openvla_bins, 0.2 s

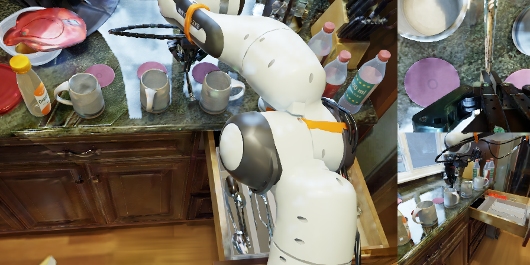R -36 -185 1067, -20 62 76, -95 6 -30, 7. Camera 1091, 9 -54 -84

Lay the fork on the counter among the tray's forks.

128 129 128 128 128 128 0
